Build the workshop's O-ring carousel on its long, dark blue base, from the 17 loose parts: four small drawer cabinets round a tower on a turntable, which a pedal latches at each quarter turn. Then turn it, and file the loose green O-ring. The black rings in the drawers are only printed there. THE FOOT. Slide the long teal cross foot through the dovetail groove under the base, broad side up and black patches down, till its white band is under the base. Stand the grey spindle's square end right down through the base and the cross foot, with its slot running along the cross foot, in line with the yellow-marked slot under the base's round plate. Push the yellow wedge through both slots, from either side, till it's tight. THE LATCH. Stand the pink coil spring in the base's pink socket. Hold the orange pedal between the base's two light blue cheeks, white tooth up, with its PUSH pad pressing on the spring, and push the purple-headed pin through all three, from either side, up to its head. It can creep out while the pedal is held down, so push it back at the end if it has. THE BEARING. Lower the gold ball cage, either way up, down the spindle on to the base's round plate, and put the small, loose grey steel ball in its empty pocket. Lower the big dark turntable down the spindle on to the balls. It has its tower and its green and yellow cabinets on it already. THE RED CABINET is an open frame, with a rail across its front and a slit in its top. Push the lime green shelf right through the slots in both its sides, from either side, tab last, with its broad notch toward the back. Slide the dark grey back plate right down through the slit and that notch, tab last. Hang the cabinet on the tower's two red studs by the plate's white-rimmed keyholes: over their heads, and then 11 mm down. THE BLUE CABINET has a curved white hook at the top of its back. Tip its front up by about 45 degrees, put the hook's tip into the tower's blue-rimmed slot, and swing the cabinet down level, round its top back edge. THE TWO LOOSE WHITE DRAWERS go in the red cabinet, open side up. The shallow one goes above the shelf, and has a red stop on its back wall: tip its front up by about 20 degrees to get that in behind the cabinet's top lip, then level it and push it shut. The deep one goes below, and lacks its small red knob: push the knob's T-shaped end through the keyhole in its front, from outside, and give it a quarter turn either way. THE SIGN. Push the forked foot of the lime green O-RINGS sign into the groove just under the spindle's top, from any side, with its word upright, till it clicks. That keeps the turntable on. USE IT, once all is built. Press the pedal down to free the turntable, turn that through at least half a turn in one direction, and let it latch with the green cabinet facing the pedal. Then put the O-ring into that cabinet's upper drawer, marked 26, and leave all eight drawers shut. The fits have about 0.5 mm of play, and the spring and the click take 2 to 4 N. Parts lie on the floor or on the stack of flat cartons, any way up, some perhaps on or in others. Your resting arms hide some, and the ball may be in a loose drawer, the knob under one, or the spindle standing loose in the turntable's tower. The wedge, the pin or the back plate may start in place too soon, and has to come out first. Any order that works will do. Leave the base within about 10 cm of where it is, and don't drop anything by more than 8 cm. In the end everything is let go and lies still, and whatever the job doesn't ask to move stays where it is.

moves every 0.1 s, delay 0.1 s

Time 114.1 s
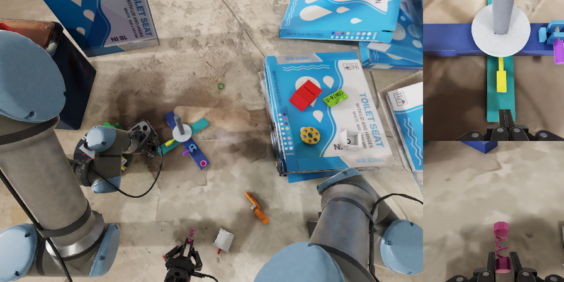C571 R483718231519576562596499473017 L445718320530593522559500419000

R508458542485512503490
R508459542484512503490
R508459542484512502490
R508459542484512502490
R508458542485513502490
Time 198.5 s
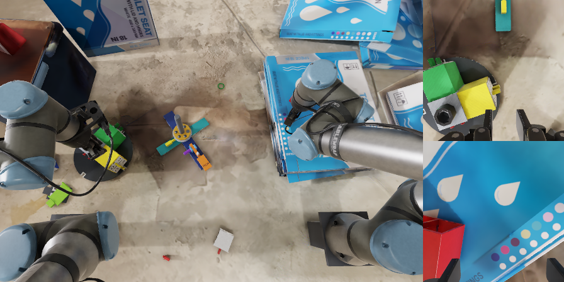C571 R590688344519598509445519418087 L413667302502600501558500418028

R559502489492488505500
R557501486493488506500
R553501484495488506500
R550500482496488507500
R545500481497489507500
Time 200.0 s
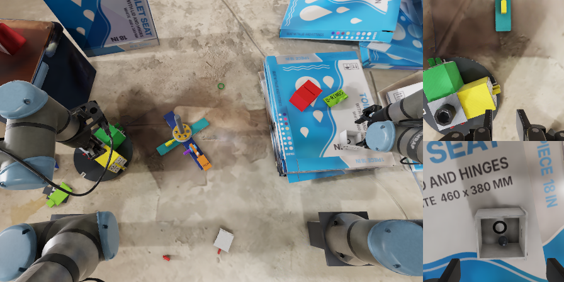C571 R641689324494600501484500401087 L413667302502600501558500418028

R502499498
hold
hold
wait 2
R499502500501499500460
R499504501501499500460
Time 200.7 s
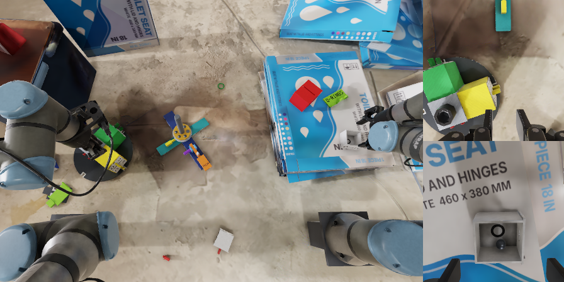C571 R642689323494600501485500401087 L413667302502600501558500418028

R498506501500500500460
R498506501500500500460
R498505501500500500471
R499505500500500500480
R499504500500500500491
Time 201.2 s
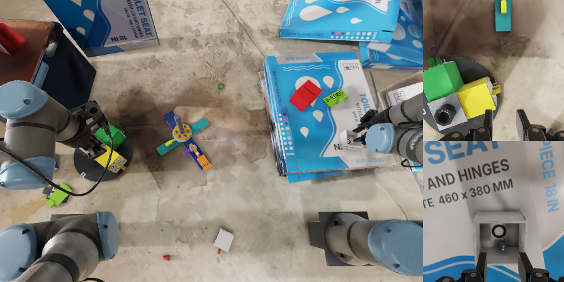C571 R641691323494600502485501401032 L413667302502600501558500418028

R498504500
R498503501
R498504500
R499503501
R499503501
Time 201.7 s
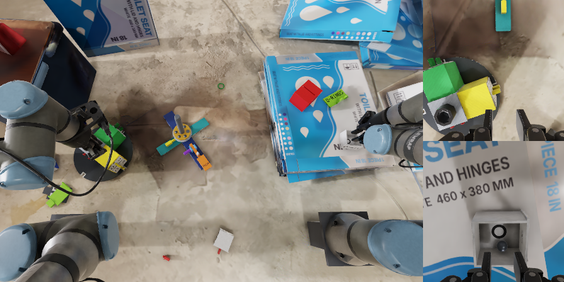C571 R641693323494600502485501401027 L413667302502600501558500418028

R499503500
R499503501
R499503500
R499503500
R499503500
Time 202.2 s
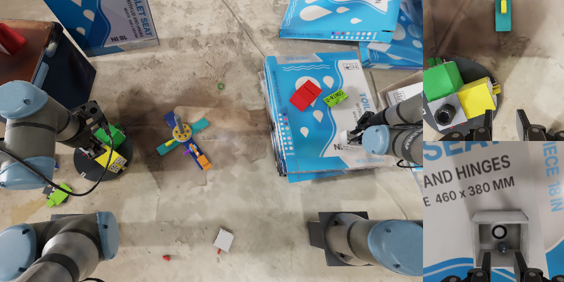C571 R641694324494600502485501401027 L413667302502600501558500418028

R499504500
R499504501
R499503500
hold
hold
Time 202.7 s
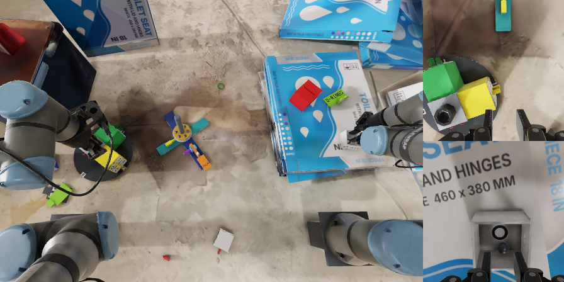C571 R640695324494600502485501401027 L413667302502600501558500418028

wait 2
R499504500
R499508500
R500508500
R500507500
R500507500
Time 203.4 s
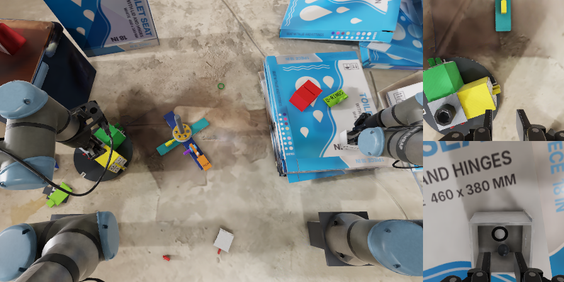C571 R640697324494600502485501401027 L413667302502600501558500418028

R500508500
R500508500
R500507500
R500507500
R500506500
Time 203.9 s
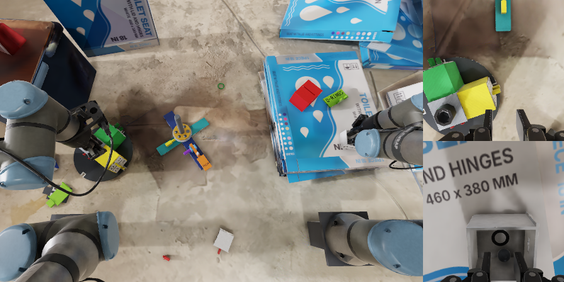C571 R640701324494600502485501401027 L413667302502600501558500418028

R500505500
R500504499
R500504500
R500504500
R500503500
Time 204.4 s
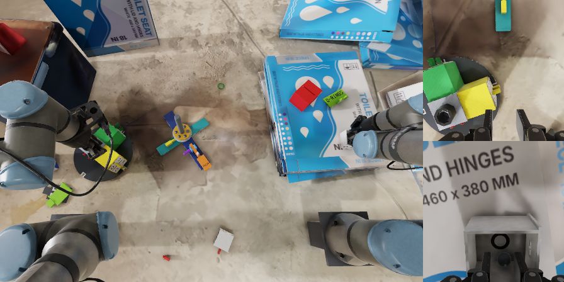C571 R640703324494600502485501401027 L413667302502600501558500418028

R500503500
R500503500
R500503500
R500503500
R500503500
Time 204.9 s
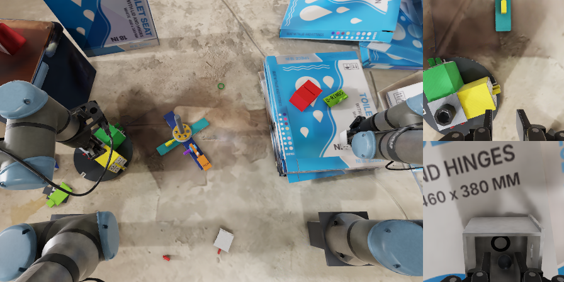C571 R640704324494600502485501401027 L413667302502600501558500418028

R500502500
R500502500
R500502500
R500503500
R500503500
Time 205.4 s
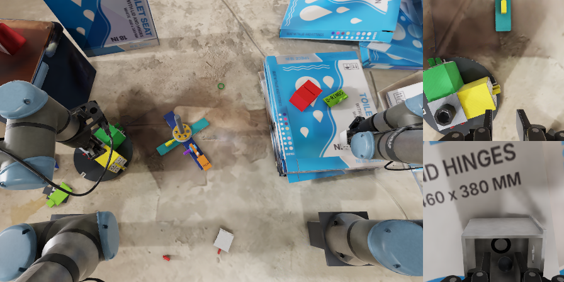C571 R640705324494600502485501401027 L413667302502600501558500418028

R500503500
R500502500
hold
hold
hold
